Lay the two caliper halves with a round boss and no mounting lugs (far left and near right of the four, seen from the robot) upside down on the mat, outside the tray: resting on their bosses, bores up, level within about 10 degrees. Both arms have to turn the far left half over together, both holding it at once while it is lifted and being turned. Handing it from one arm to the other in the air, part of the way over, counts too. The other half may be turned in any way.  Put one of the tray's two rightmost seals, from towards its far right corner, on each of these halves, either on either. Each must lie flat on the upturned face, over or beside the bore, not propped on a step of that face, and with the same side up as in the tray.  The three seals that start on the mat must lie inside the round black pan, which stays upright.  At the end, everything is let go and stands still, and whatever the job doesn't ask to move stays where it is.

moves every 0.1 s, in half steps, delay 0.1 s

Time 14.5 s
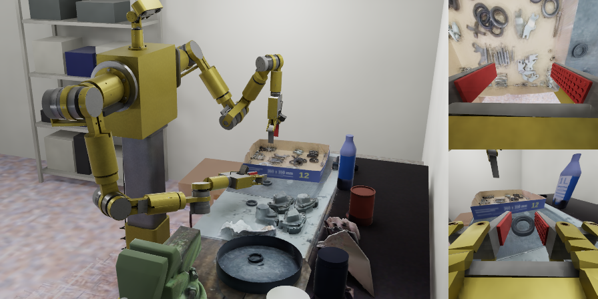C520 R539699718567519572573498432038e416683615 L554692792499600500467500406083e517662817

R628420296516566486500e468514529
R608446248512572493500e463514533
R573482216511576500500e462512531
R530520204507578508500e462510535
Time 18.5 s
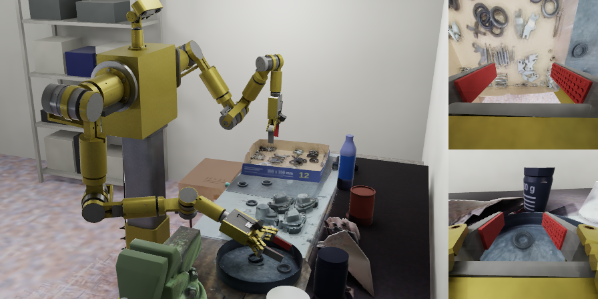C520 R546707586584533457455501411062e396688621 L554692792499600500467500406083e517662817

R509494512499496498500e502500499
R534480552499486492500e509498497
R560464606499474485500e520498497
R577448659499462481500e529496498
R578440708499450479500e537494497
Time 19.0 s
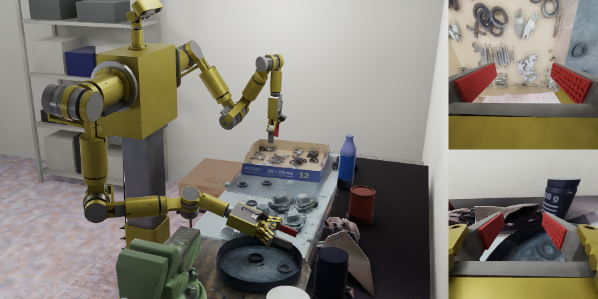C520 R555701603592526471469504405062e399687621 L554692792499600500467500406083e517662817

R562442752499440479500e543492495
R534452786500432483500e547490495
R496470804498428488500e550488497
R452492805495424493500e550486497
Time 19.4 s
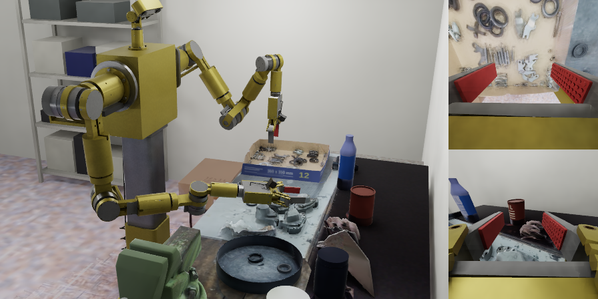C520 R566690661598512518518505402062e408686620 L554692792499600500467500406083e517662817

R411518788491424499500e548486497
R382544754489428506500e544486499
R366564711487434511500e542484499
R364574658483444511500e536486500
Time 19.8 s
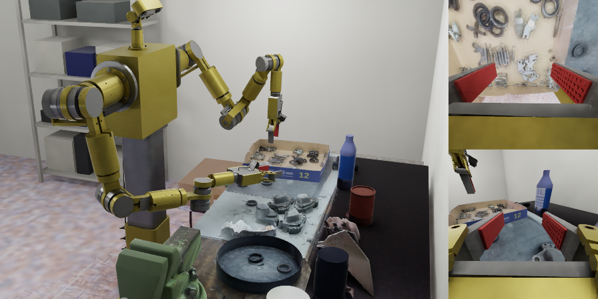C520 R545696721572516568568501427062e418683620 L554692792499600500467500406083e517662817

R379572612484454510500e529488498
R406558570486466509500e522490501
R445534535491482505500e513494500
R483512511498494501500e504498499
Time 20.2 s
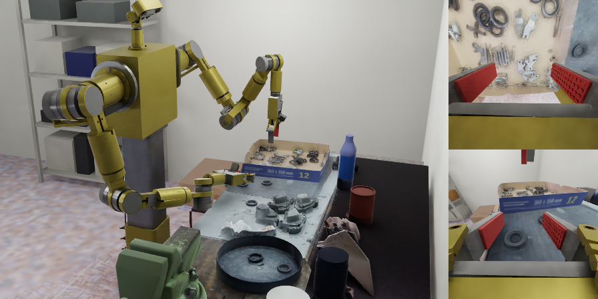C520 R521710744546528584588500452062e424680620 L554692792499600500467500406083e517662817

hold
hold
hold
hold
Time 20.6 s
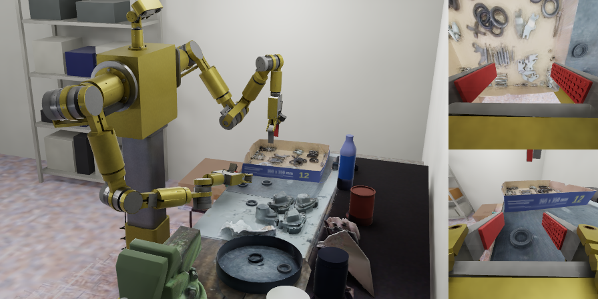C520 R520711745545529585588500453062e424680620 L554692792499600500467500406083e517662817

R498510501
R496520499
R496512499
R497512499
R497518499e475512526
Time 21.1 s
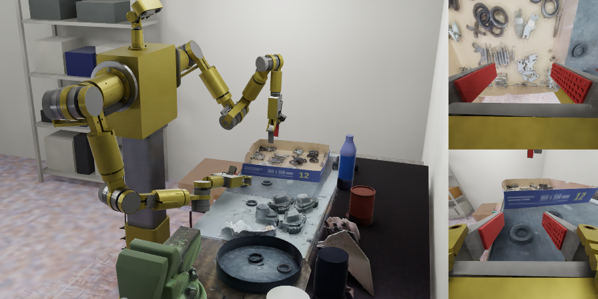C520 R519714744545529585589499453062e422681621 L554692792499600500467500406083e517662817

R497514499e475512526
R500510500
R500512500
R500510500
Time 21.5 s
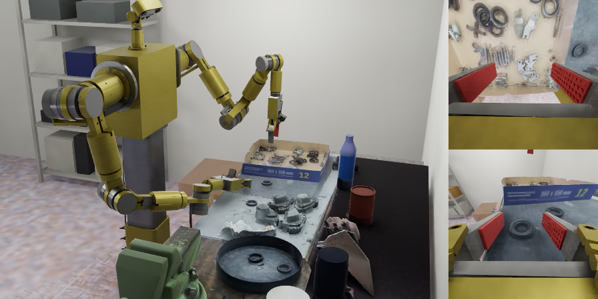C520 R519717744545529585588500453062e419683625 L554692792499600500467500406083e517662817

R500510500
R500506500500500500477
R500502500500500500477
R500500500500500500484
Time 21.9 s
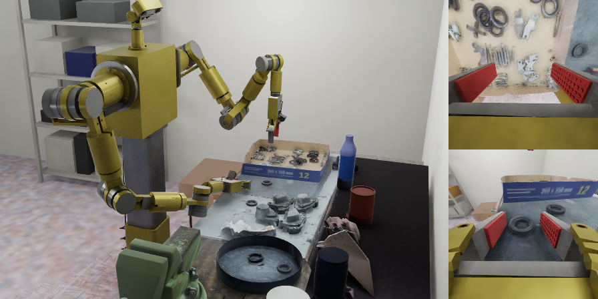C520 R519718744545529585588500453047e418683627 L554692792499600500467500406083e517662817

hold
hold
hold
hold
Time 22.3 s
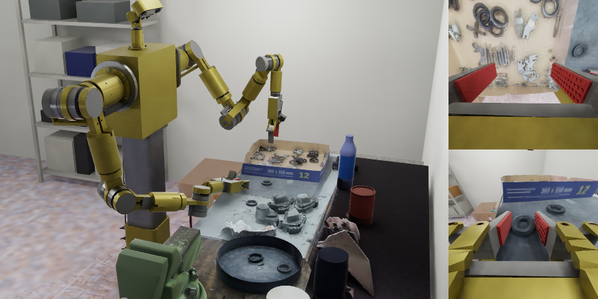C520 R519718744545529585588499453038e418683626 L554692792499600500467500406083e517662817

hold
R500488500
R500476500
R500474500
R500474500
R500486500
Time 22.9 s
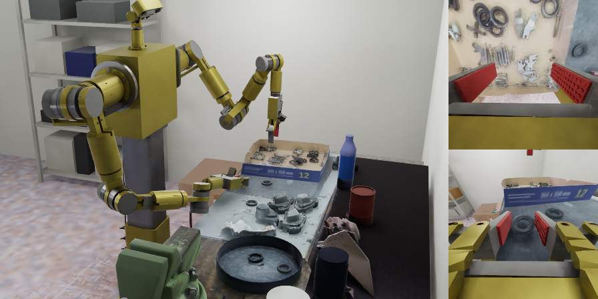C520 R519714744545529585588501453038e420682624 L554692792499600500467500406083e517662817

Re495502504
hold
hold
hold
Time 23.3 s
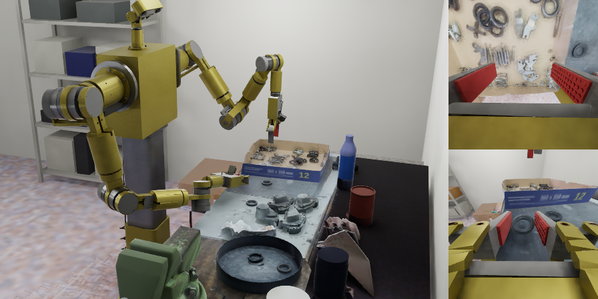C520 R519713744545529585588500453039e420682623 L554692792499600500467500406083e517662817

hold
R509492495502504499500e499500498
R537476480505512496500e496502499
R575458454508524493500e491504503
R604442424511536490500e485506505
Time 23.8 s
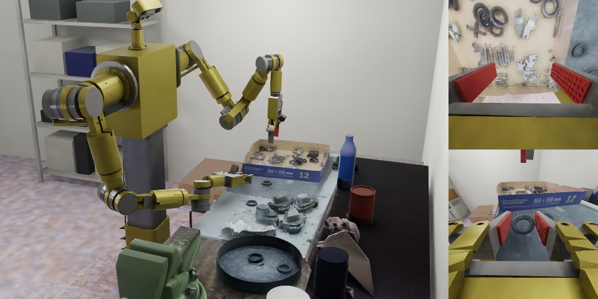C520 R525710740551526582585499447039e419683623 L554692792499600500467500406083e517662817

R621432390512546487500e480508509
R632430349513556489500e476508511
R631436310514564491500e475508513
R615450273512568493500e473508514
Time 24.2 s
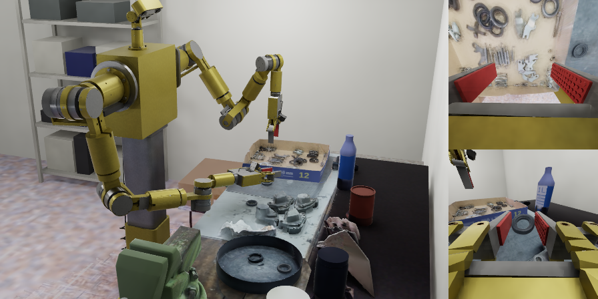C520 R553695712581513557558499419039e415684625 L554692792499600500467500406083e517662817

R588470240510572498500e474508510
R554490216505574502500e469508514
R512516212505574509500e466508519
R473536216507574512500e468506518
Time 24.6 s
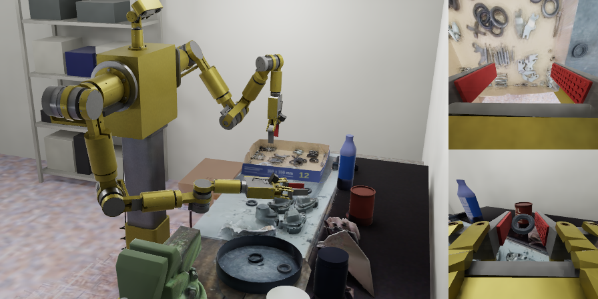C520 R569689653599511505505504400039e409686628 L554692792499600500467500406083e517662817

R439550233506570517500e470506517
R413560261505562519500e471504515
R399562299505554519500e473504514
R393560335505548519500e479502512
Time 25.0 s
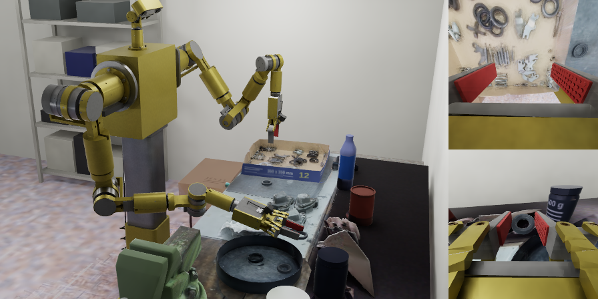C520 R554700597587524457455505411039e403687631 L554692792499600500467500406083e517662817

R402552376504538518500e483502511
R425538417503526514500e486502509
R456522454503514508500e491500505
R484508485e496500501
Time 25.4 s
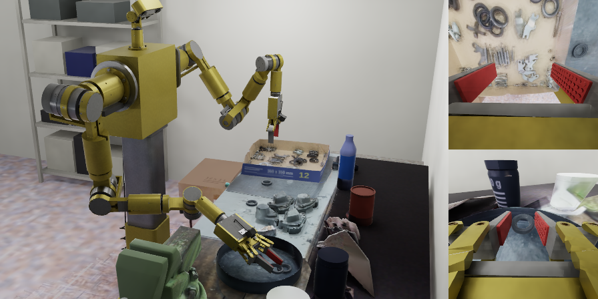C520 R536710572570535438433501425039e399687633 L554692792499600500467500406083e517662817

R497502497
hold
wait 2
R500508500
R500516500
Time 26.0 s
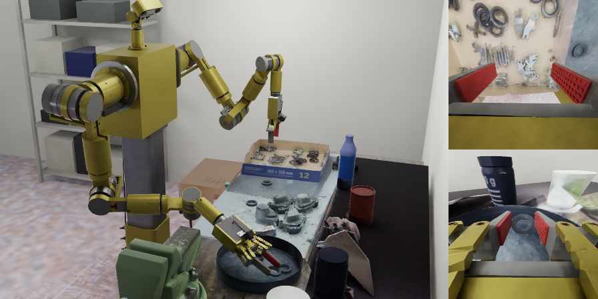C520 R535711571569536437432501426039e399687633 L554692792499600500467500406083e517662817

R500516500e498502465
R500514500e497502456
R500508500
R500510500
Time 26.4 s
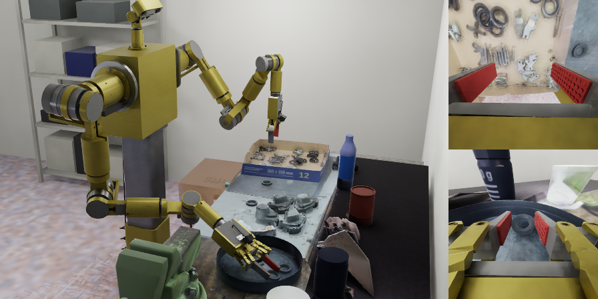C520 R534714571569536437432501427039e398688628 L554692792499600500467500406083e517662817

R500512500
R499506498500500500518e501500478
R499500498500500500518e501500478
R500498500498500501513
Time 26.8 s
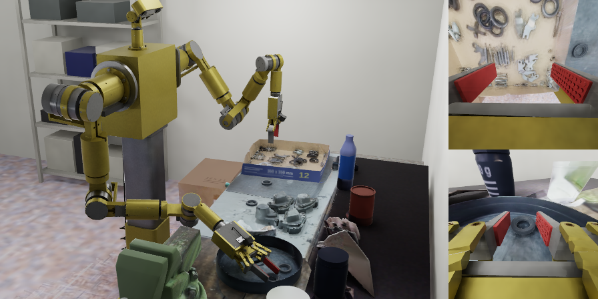C520 R534716571569536437432501427048e398688626 L554692792499600500467500406083e517662817

hold
hold
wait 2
R502488499
R500476500
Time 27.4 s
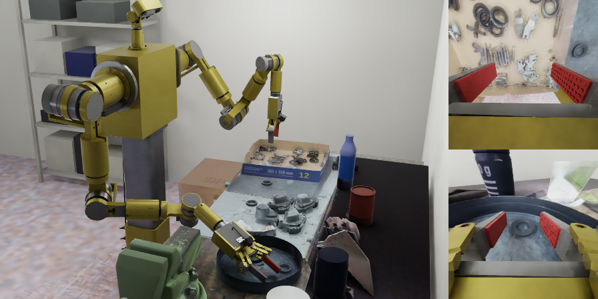C520 R534716571569536437432500427055e398688625 L554692792499600500467500406083e517662817

R501472502500500500510
R501474502500500500510e502500482
R500484500500500500508e501500480
R502494499
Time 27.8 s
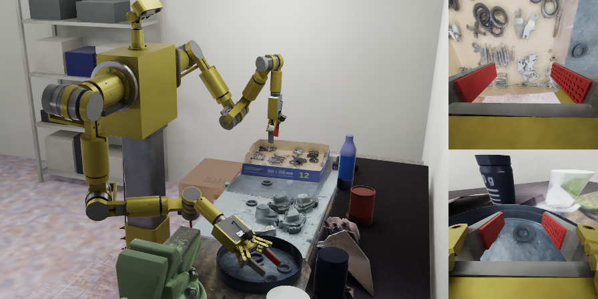C520 R534711571568536437432500427062e399688624 L554692792499600500467500406083e517662817

hold
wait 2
R510498511499496498500e502500499
R539490543500488494500e511498500
R577476587500478489500e525496504
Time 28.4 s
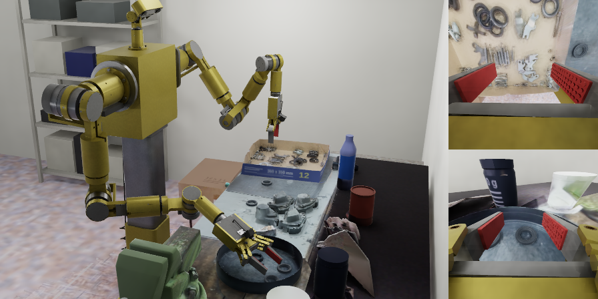C520 R537710573571535438434501425063e400687623 L554692792499600500467500406083e517662817

R604466632501466485500e536494506
R620458678500454483500e543492506
R621452720499446481500e551490507
R609448758499440481500e558486508
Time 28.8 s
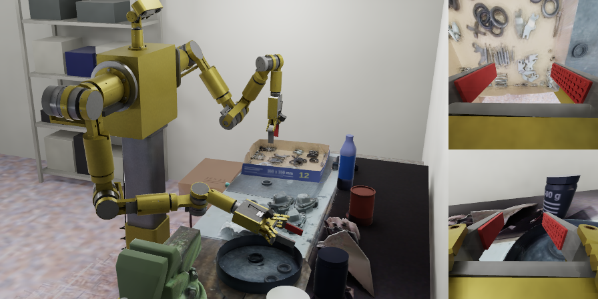C520 R560702607589525463460508409063e407686624 L554692792499600500467500406083e517662817

R585454786499434485500e563482509
R551464803498430488500e564478511
R514480806495428493500e562476512
R475500792493428498500e562472512
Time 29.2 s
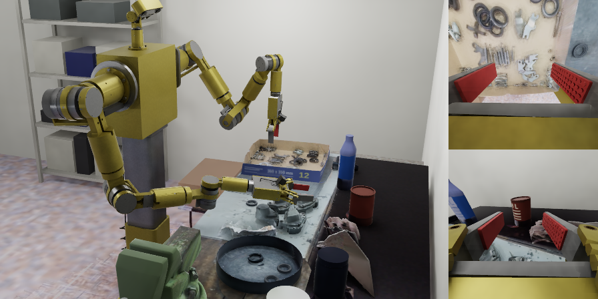C520 R575693671598515513512509401063e421682627 L554692792499600500467500406083e517662817

R444518765490430502500e557472511
R421540731485436505500e554470512
R410552686484444510500e548470510
R409560642484452510500e541474508
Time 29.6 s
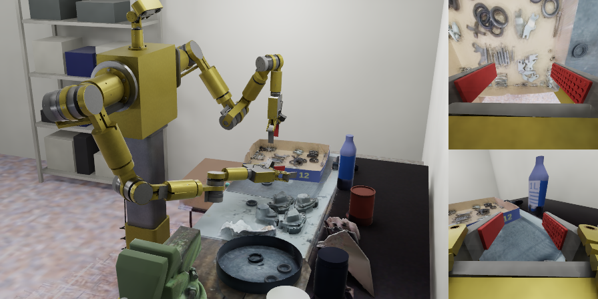C520 R561699727578521559560504420063e432676629 L554692792499600500467500406083e517662817

R421556599484464508500e532478507
R437546568489474510500e525482504
R467526531490484502500e514490503
R489508510e504496501
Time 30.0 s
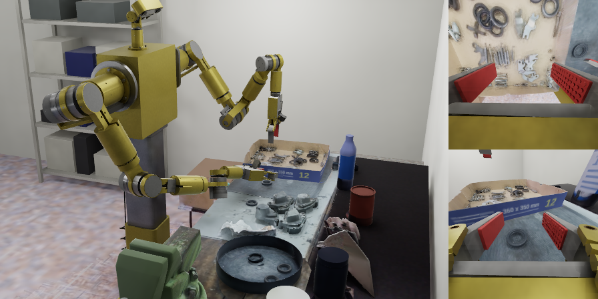C520 R546710747559532574578501437063e439672631 L554692792499600500467500406083e517662817

hold
hold
hold
hold
